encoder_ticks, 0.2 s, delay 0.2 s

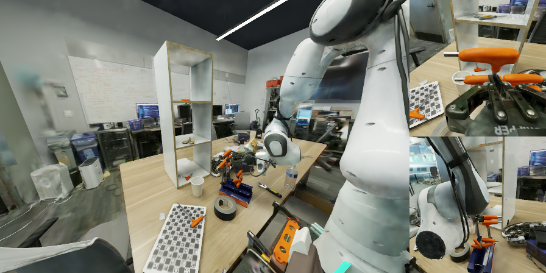R joints -11 6 -10 -158 133 120 12, 495 -40 264, 88 35 -33, 37 -93 0, 9. Camera 49 459 597, 78 -56 -27, -58 -81 0
1924,2119,1939,248,3559,3417,2181,9

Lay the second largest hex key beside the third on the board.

1928,2121,1936,254,3558,3421,2184,0
